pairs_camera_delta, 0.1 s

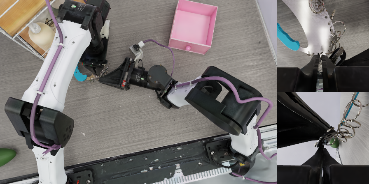R -116 -43 660, -97 -25 7, 2 20 98, 2. L -139 -75 663, -4 24 97, 100 9 2, 2. Camera 745, 1 -17 -99

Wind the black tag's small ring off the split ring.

R: position x=-4 y=+6 z=+1 rotation rx=+0.0 ry=-0.1 rz=-1.4 grip=-2 | L: position x=+10 y=+11 z=-4 rotation rx=-2.1 ry=+1.9 rz=+6.4 grip=-2
